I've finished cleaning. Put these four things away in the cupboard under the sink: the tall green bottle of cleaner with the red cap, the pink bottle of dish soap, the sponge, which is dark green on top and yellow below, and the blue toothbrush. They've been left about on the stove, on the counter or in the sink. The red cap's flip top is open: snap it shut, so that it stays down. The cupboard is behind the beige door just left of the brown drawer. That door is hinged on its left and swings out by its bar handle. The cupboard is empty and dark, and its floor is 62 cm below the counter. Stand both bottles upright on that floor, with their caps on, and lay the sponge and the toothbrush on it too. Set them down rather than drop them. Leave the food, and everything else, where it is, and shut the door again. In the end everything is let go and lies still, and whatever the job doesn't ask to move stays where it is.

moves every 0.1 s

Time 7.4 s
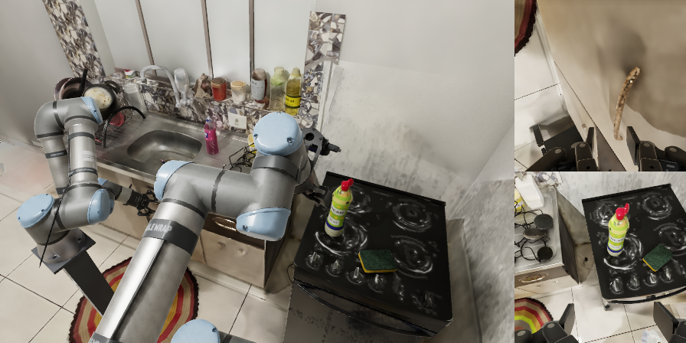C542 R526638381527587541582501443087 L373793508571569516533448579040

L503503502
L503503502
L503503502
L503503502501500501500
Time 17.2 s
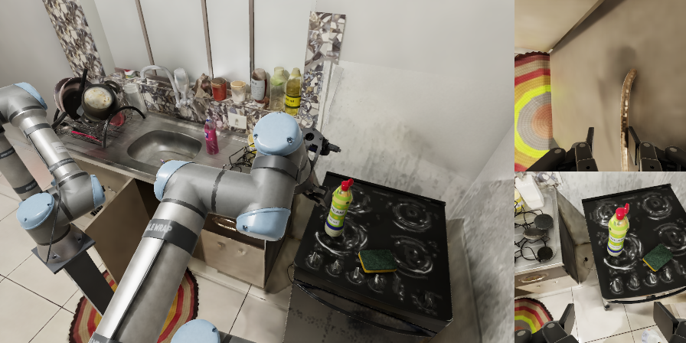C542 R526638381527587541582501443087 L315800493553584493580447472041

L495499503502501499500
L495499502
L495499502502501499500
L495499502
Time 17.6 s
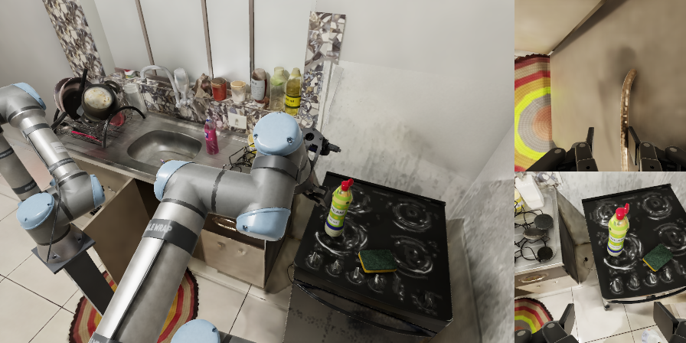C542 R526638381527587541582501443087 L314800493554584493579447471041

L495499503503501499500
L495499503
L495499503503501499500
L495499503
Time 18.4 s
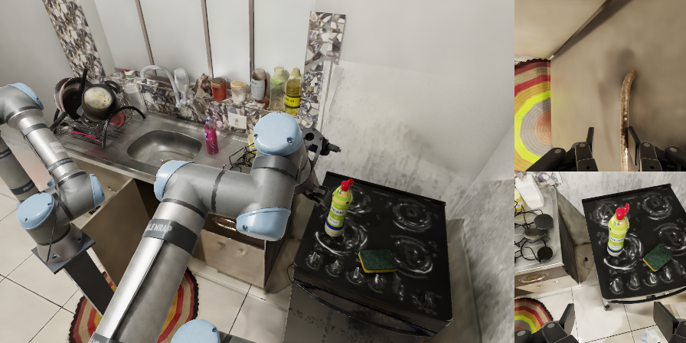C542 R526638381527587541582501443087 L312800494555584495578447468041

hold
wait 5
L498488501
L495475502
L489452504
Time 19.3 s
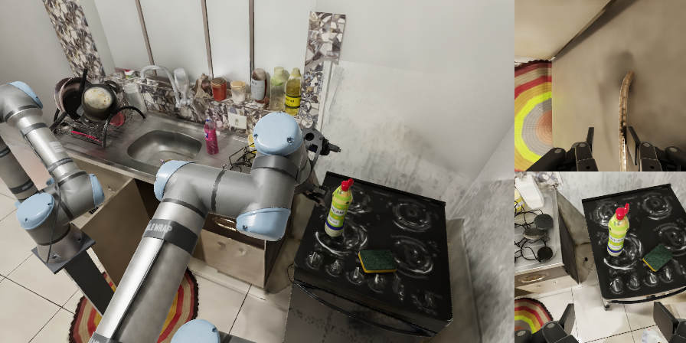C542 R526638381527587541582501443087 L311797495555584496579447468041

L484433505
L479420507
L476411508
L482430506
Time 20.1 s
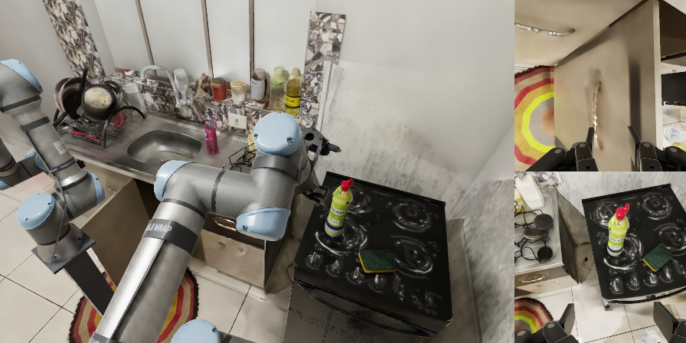C542 R526638381527587541582501443087 L303761499554584496579448468040

L500430516503501503540
L513432521506501505540
L523433525508502506540
L537432532511503508526
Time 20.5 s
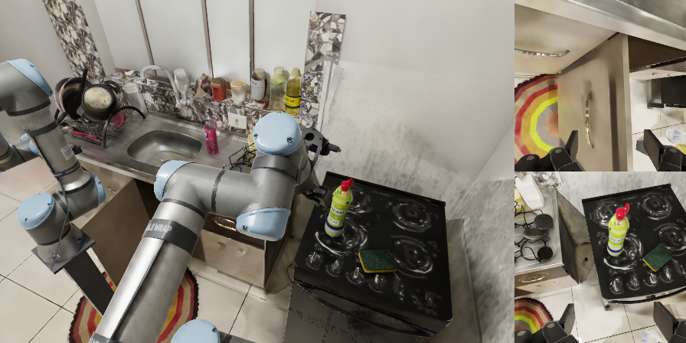C542 R526638381527587541582501443087 L304744505551586499580452465078

L547431538513503509512
L540448530510503507508
L545449532511503508500
L549450533512503509500
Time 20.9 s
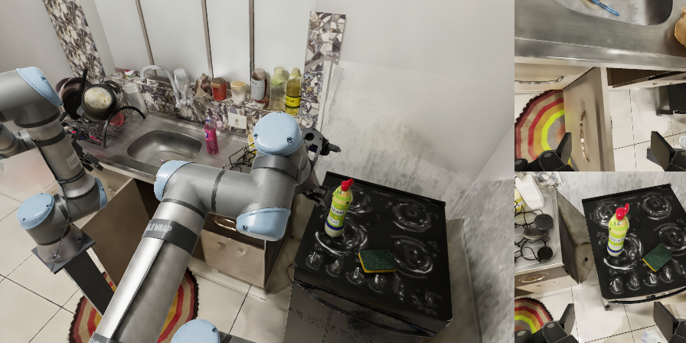C542 R526638381527587541582501443087 L314730513545589506583462458088

L555446537513503510500
L560441541515503511500
L548454532512502508500
L550452533512503508500
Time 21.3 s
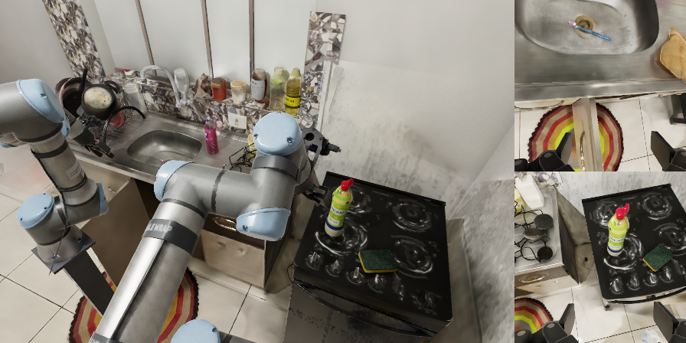C542 R526638381527587541582501443087 L327717522537592515584474453088

L551451534513503509500
L556446538514503510500
L560441541515503511500
L548453533512503508500
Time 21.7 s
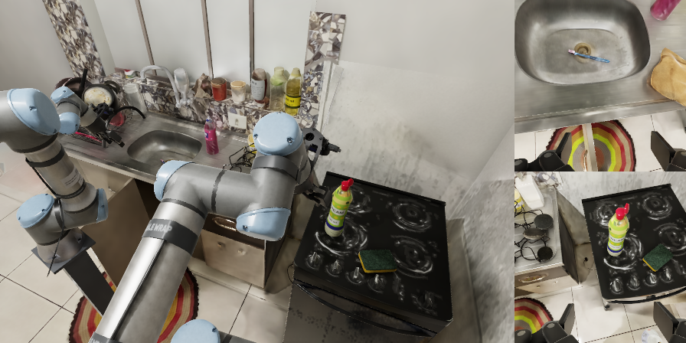C542 R526638381527587541582501443087 L339705530530592525585486449088

L550452533512503508500
L551450535513503509500
L541461527510502507500
L530472520507501505500
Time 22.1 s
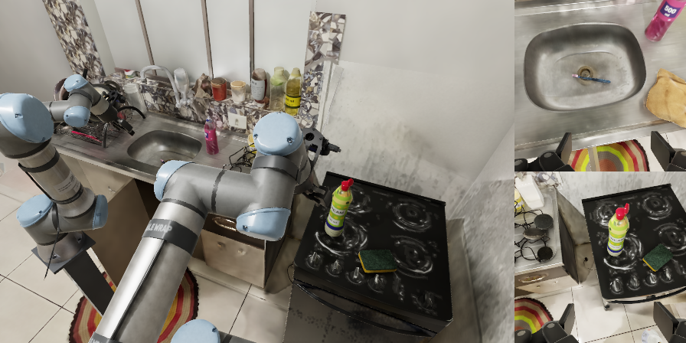C542 R526638381527587541582501443087 L351694538525591533584497446088

L518484511504501503500
L509493506
L504497503
L502499502
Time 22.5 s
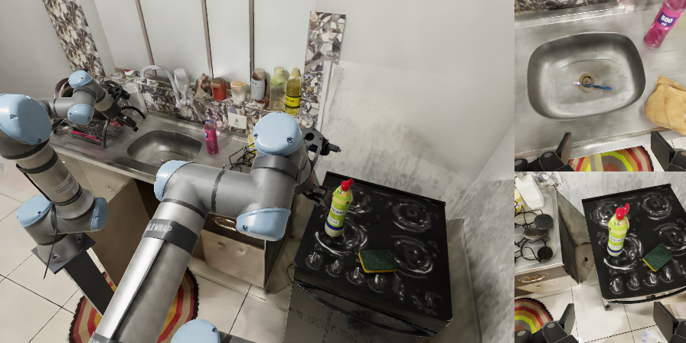C542 R526638381527587541582501443087 L354691540523591535584500445088

hold
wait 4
L500502500
L500504502499497500500
L500508506498494500500
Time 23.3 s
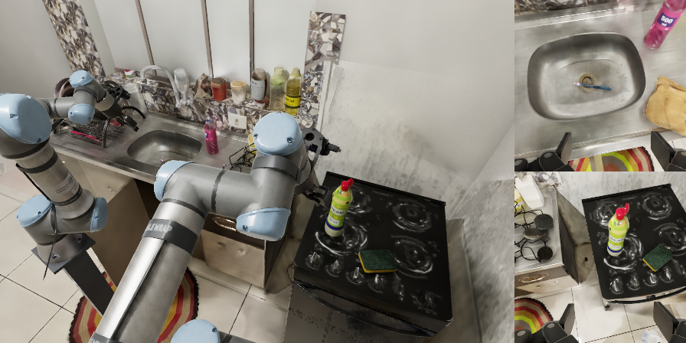C542 R526638381527587541582501443087 L354691541523591535584500446088

L501512512496490500500
L502517517494487500500
L503523523493483500500
L504529528492479500500
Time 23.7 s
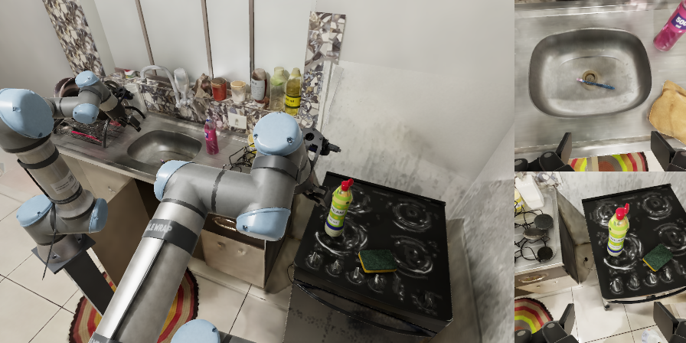C542 R526638381527587541582501443087 L354695544519592533589498455088

L506535532492476500500
L508541535492472501500
L510547537492470501500
L513552539492467502500
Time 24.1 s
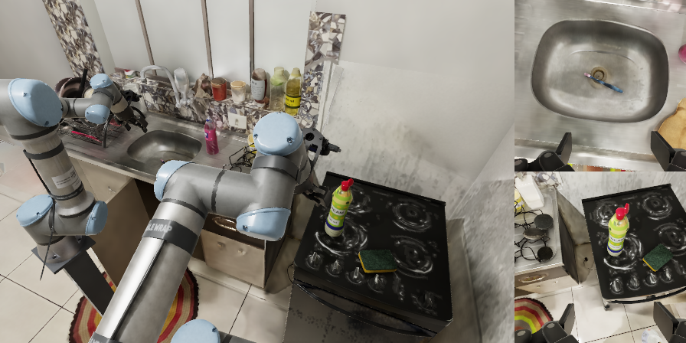C542 R526638381527587541582501443087 L356704552512595530597495476088

L515557539493466502500
L518562539494464503500
L520567538495463504500
L522570536497463504500
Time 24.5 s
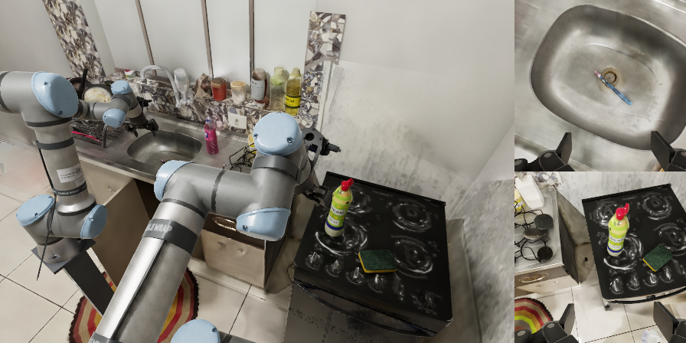C542 R526638381527587541582501443087 L360719562501596527600497505088

L524573534499463504500
L526575530501463505500
L527576527502464505500
L527575523504465505500
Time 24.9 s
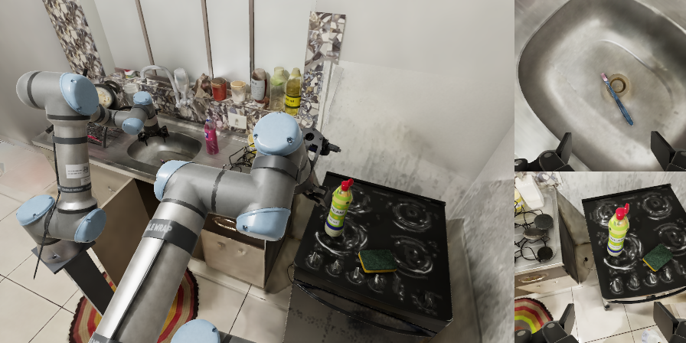C542 R526638381527587541582501443087 L366736570490596525594501535088

L526573519505467505500
L525570515506470504500
L524566511507472504500
L522561508507475504500
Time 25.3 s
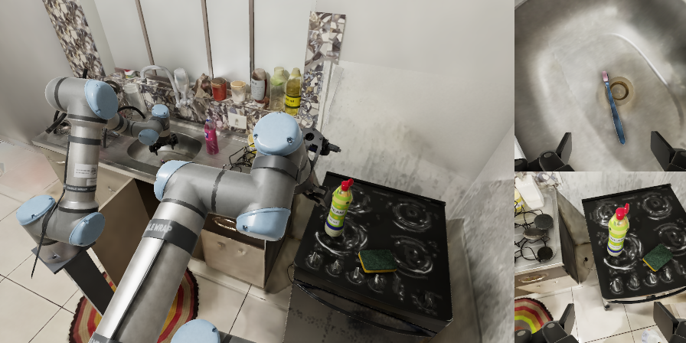C542 R526638381527587541582501443087 L372753574480595525581502558088

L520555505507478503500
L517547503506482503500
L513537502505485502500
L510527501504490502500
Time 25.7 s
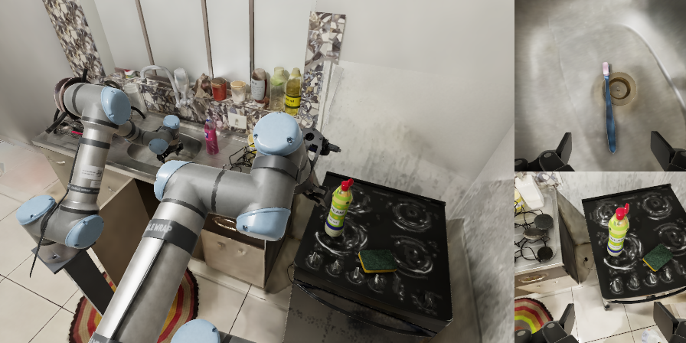C542 R526638381527587541582501443087 L376765575473593526571501571088

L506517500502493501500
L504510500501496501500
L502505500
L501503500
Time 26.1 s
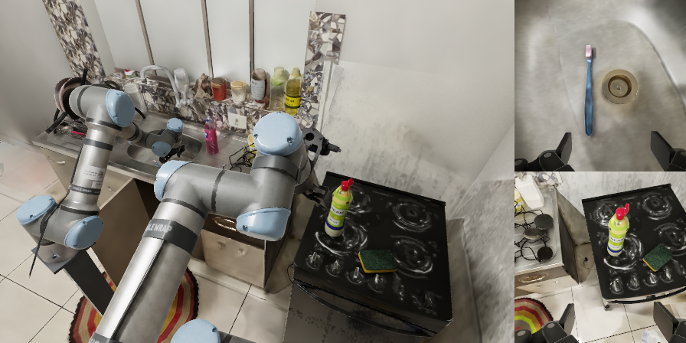C542 R526638381527587541582501443087 L377768575471592526567500574088

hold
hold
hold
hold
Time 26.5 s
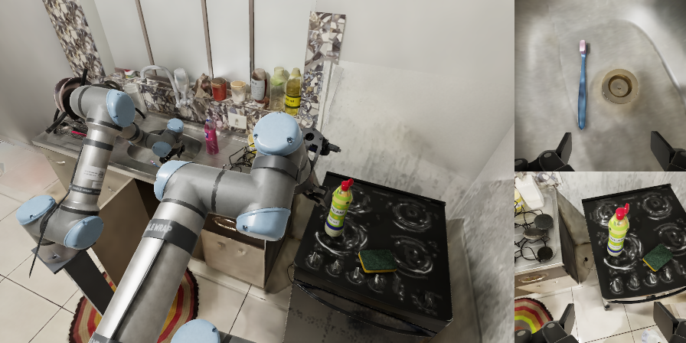C542 R526638381527587541582501443087 L377769575471592526567501574088

hold
hold
L495501501501500500460
L491502502501500500460
L485503503501500500460
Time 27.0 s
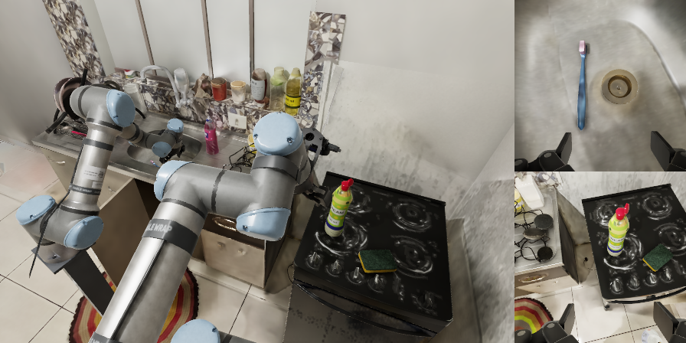C542 R526638381527587541582501443087 L377769575471592526567500574084

L480505503
L477506504500500501460
L480506503500500501460
L480507503500500501474
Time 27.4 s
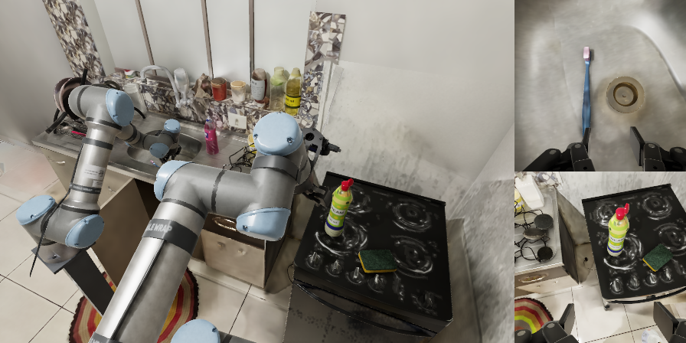C542 R526638381527587541582501443087 L372770576470592527567500574046

L479507503501500501479
L478508504501500501482
L480507503501500500492
L480508504
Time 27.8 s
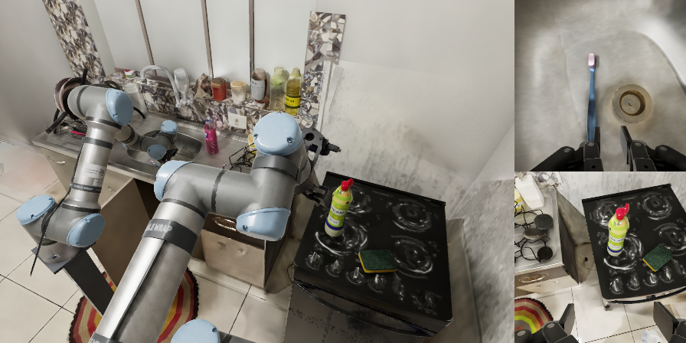C542 R526638381527587541582501443087 L367771577470591527567500574026

L480508503
L481509503
L481509503500500501500
L483509503
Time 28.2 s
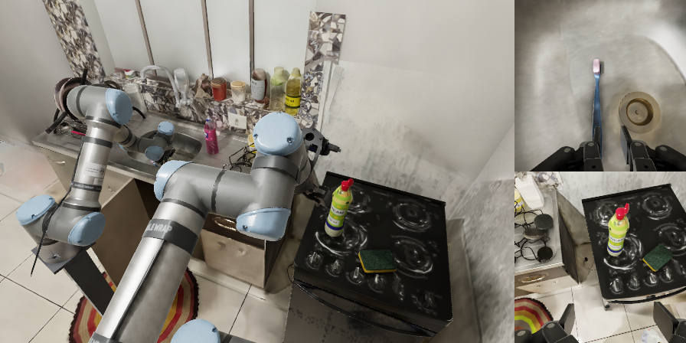C542 R526638381527587541582501443087 L363773578470591528567500574026

L484509503
L485509503
L487508502
L488508502
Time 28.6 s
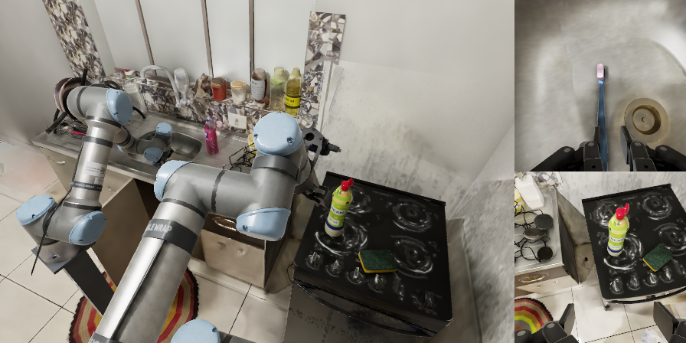C542 R526638381527587541582501443087 L360775579469591528567500574026

L489507502
L491506502
L492506501
L493506501
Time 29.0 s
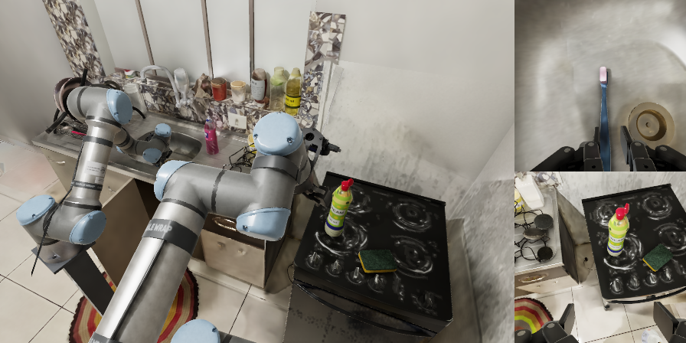C542 R526638381527587541582501443087 L358777579469591528567500574026

L494506501
L495506501
L496506500
L496506501
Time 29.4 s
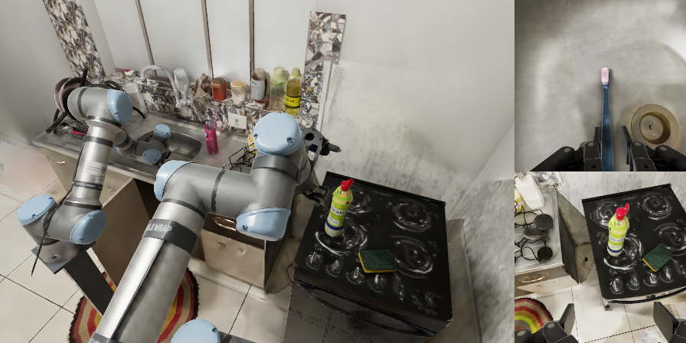C542 R526638381527587541582501443087 L357778579469591528567500574026

L496505501
L496504501
L497504501
L497504501
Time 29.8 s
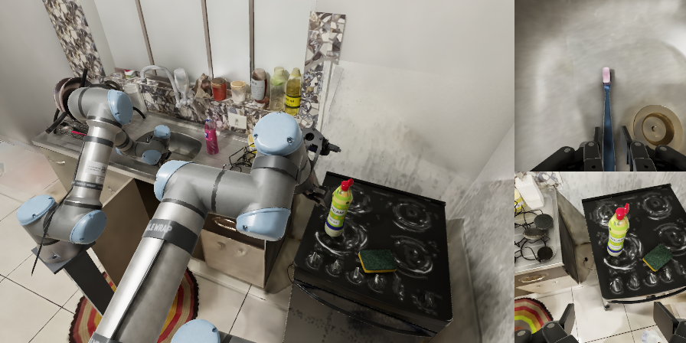C542 R526638381527587541582501443087 L356779579469591527567501574026

L497504501501500500500
L497503502
L497503502
L497503501
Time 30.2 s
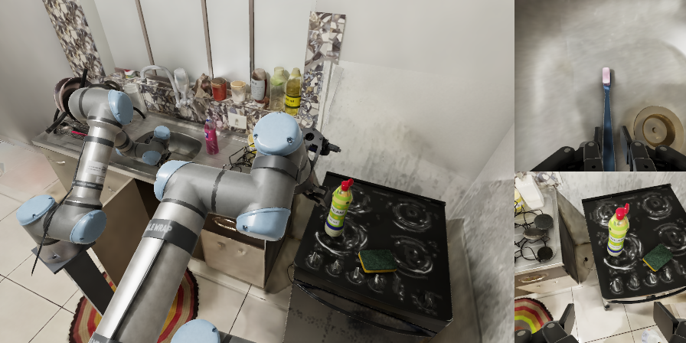C542 R526638381527587541582501443087 L356780580469591528567500574026

L496504501
L496504501
L497503501
L497502501
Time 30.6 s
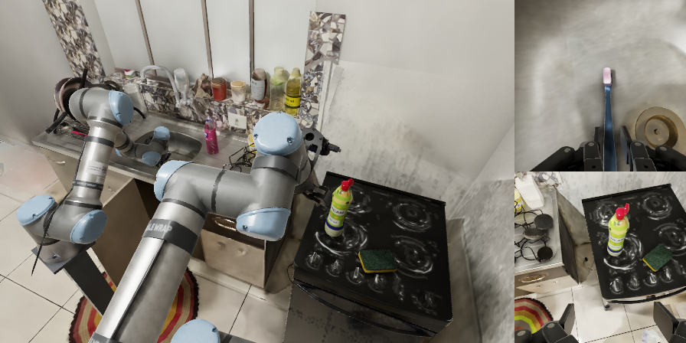C542 R526638381527587541582501443087 L356781580469591528567500574026

L498501501
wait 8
L500501499
L500502499
L500502499
L500503499
L500504499
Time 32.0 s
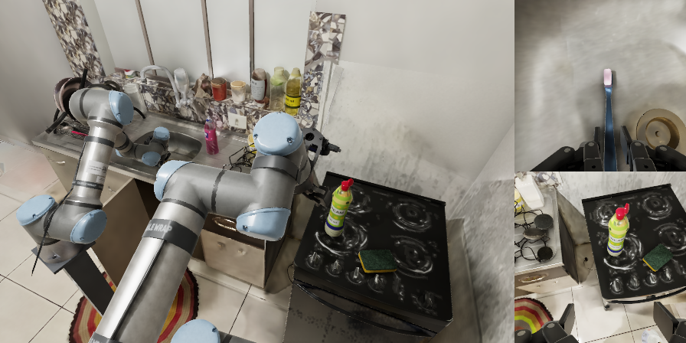C542 R526638381527587541582501443087 L355781580469591528567500574026

L500504499
L500504500
L500504500
L500504500
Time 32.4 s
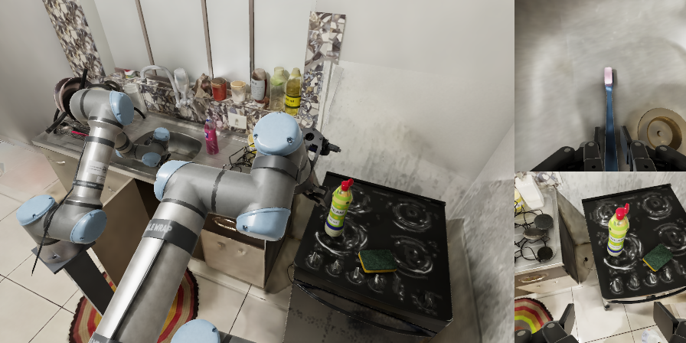C542 R526638381527587541582501443087 L355782580469591528567500574026

L500503500
L500503500
L500503500
L500503500
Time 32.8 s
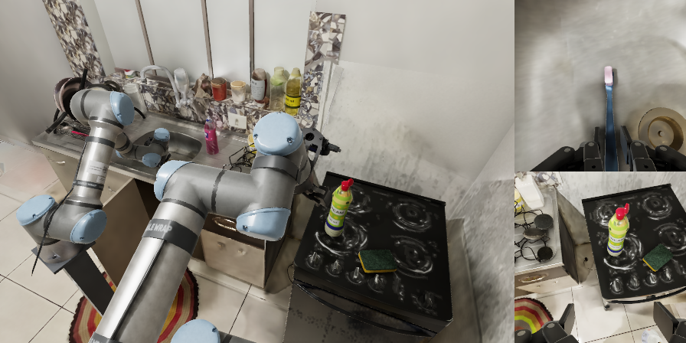C542 R526638381527587541582501443087 L355783580469591528567500574026

L500503500
L500503500
L500502500
L500502500
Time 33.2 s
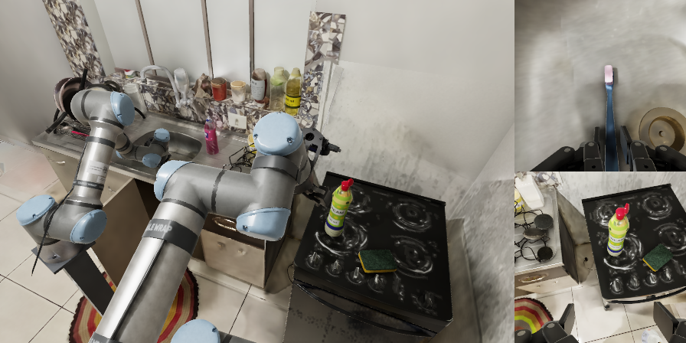C542 R526638381527587541582501443087 L355784580469591528567500574026

L500502500
L500503500
L500503500
L500503500
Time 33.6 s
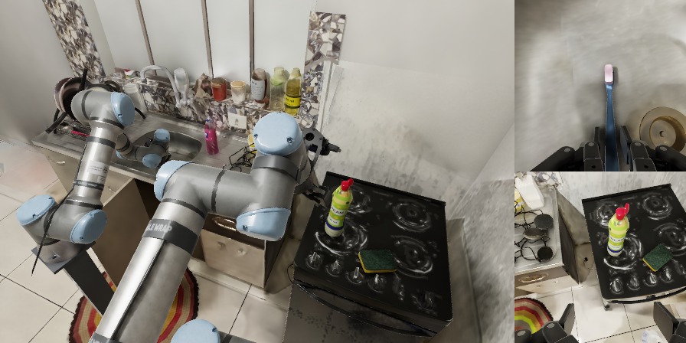C542 R526638381527587541582501443087 L355784580469591528567500574026

L500502500
L500500500
hold
L500499499
L500498499
L500497499
L500496499
L500495499
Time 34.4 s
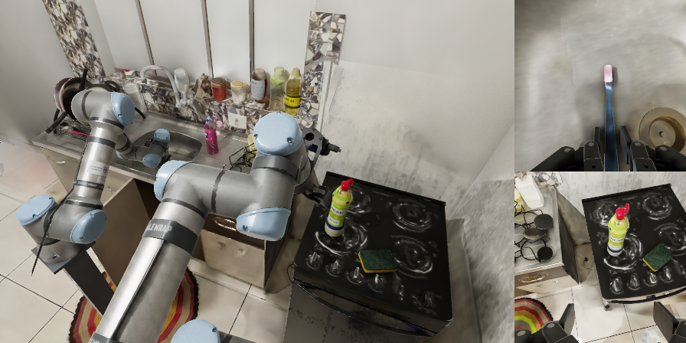C542 R526638381527587541582501443087 L355784580469591528567500574026

L500496500
L500496499
L500498499
L500500499
L500501499
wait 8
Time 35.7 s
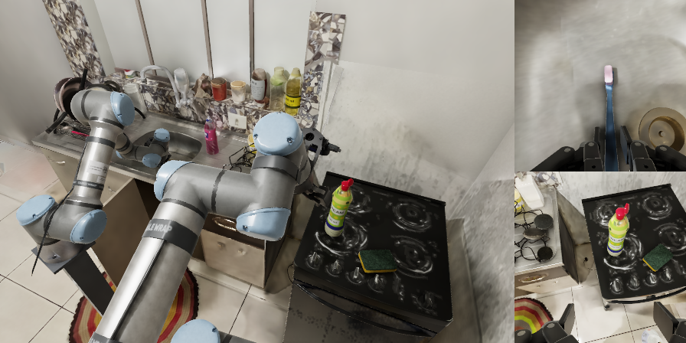C542 R526638381527587541582501443087 L355784580469591528567500574026

L500501500500500500474
L500500500500500500474
L500500500500500500474
hold
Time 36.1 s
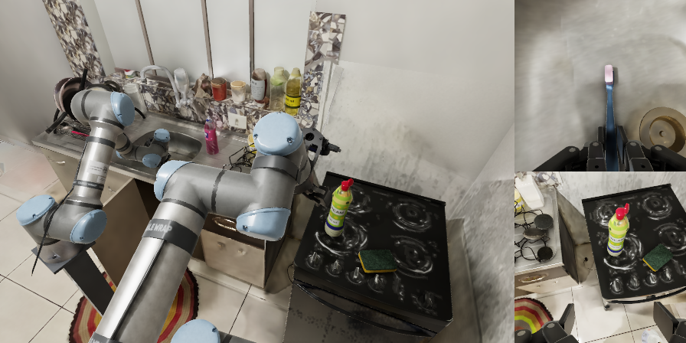C542 R526638381527587541582501443087 L355784580469591528567500574016

L500500500500500500481
L500500500500500500488
L500500500500500500488
L501489500500500500488
L502478499
L507458497
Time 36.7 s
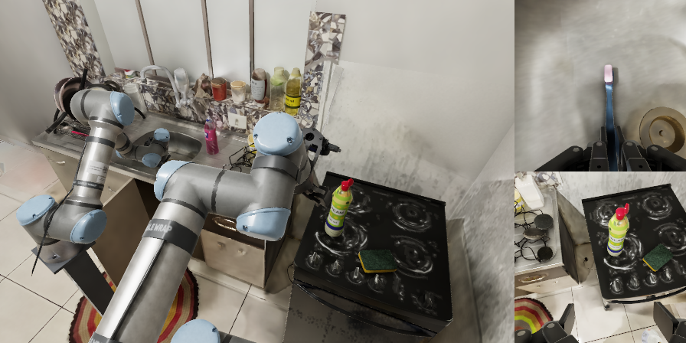C542 R526638381527587541582501443087 L355782580469591528567500574013

L512439495500501500490
L518427492500502500490
L522420490500503500490
L525417488500504500490
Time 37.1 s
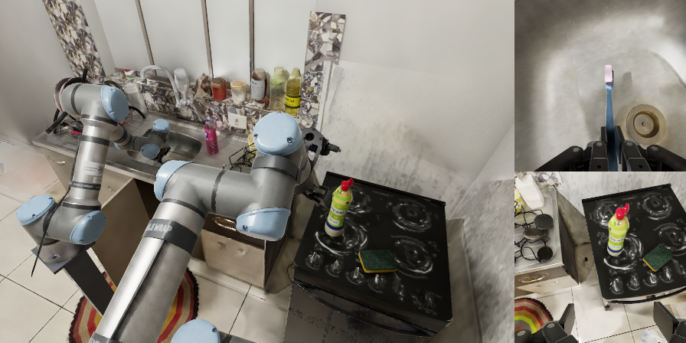C542 R526638381527587541582501443087 L359767578469591528568500573013

L527416487501504500490
L529415486501504500490
L530415485501504500490
L531416484500504500490
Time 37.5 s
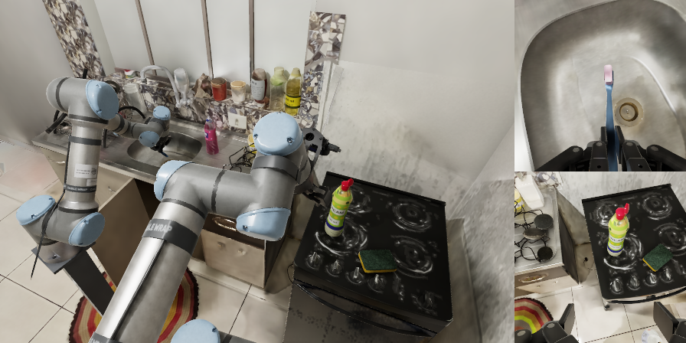C542 R526638381527587541582501443087 L365747575470591530571500571013

L532416484500504500490
L525435488500503500490
L526435488500504500490
L526434488501504500490
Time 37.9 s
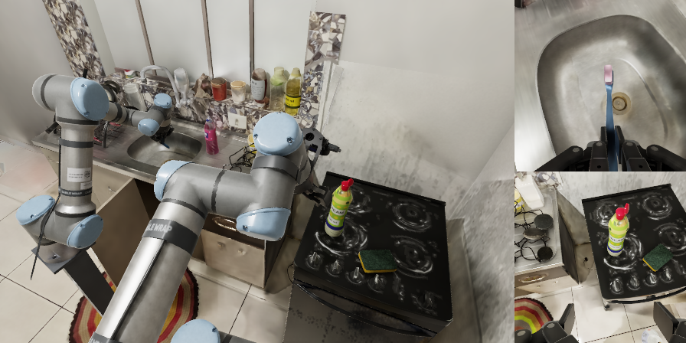C542 R526638381527587541582501443087 L372730571471591530573500569013

L529428487501504500490
L532422485501504500490
L525438488500503500490
L518456492
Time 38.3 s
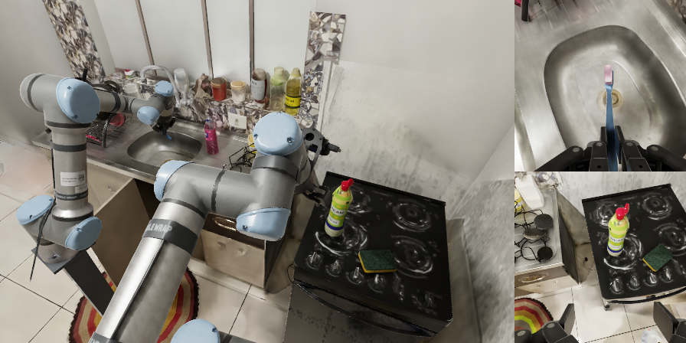C542 R526638381527587541582501443087 L379714568472591531575500566013

L510473495
L506485498
L503492499
L502495500
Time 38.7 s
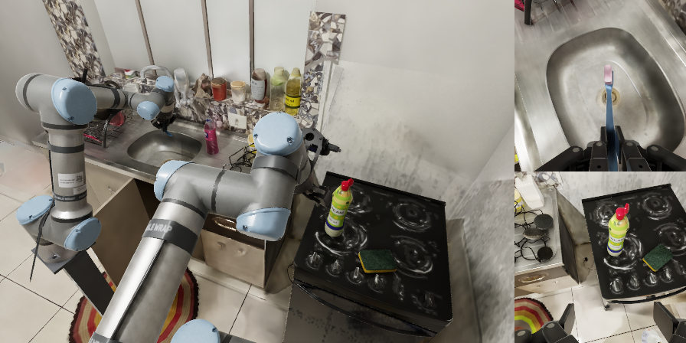C542 R526638381527587541582501443087 L380710567472591531575500566013

L501497500
L500498501
hold
hold
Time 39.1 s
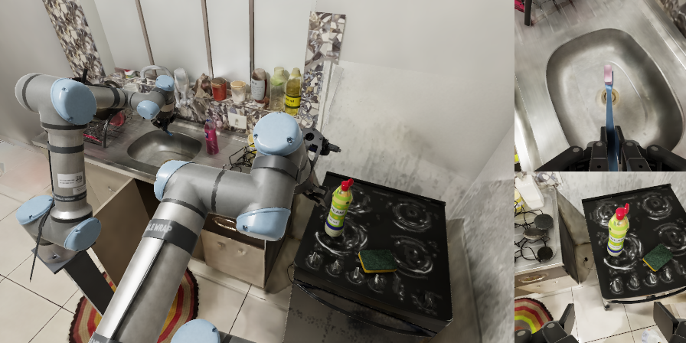C542 R526638381527587541582501443087 L381709567472591531575500566013

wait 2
L504504495501501501490
L515512479501504502490
L531524454502508503490
L548537422502512505490
L558548390504517506490
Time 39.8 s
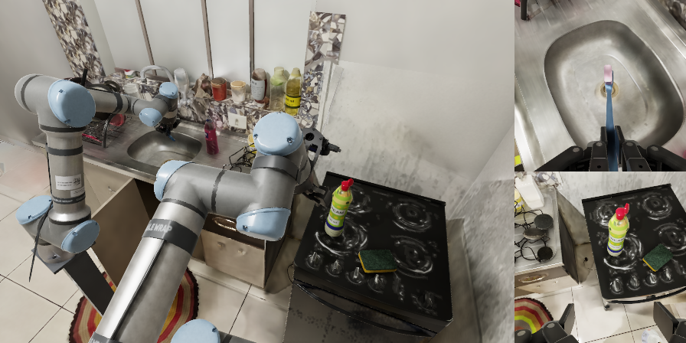C542 R526638381527587541582501443087 L387713558472590534579501561013

L547541405503514505490
L545546383504517506490
L530534411503513504490
L527539386505516505490
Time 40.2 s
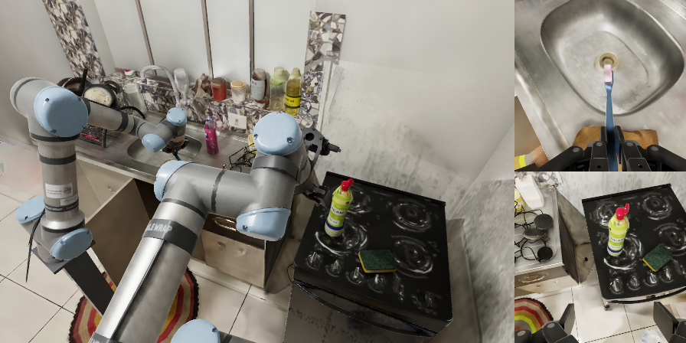C542 R526638381527587541582501443087 L399724533473587541586503551013

L518543363506520506490
L511535385505517505490
L499536368507520505490
L494525403505515504490
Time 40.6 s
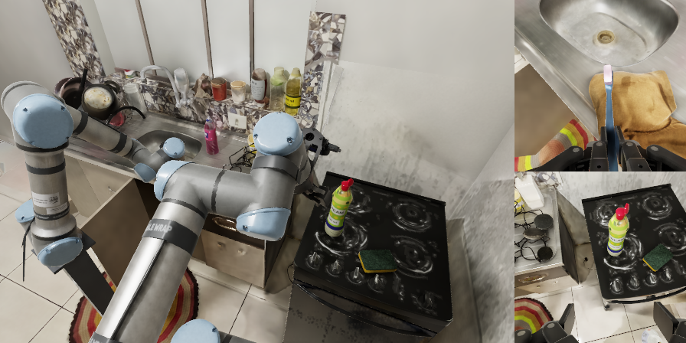C542 R526638381527587541582501443087 L402733504476584549593505537013

L482526389506517504490
L469524383507519504490
L471519405506515503490
L461516405507517503490
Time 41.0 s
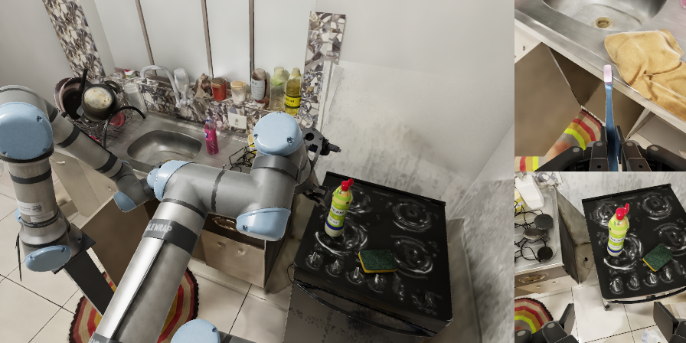C542 R526638381527587541582501443087 L397738478481581556597506524013

L456512414507516503490
L454509423506515502490
L460506440505512502490
L471504460503508501490
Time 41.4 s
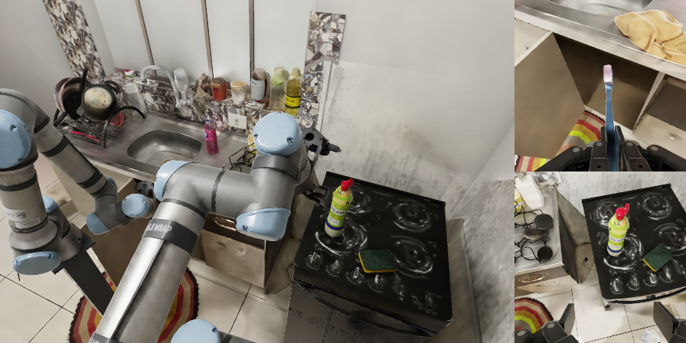C542 R526638381527587541582501443087 L388741460487577562599507512013

L481502477502505501490
L490501488
L494501494
L497501497
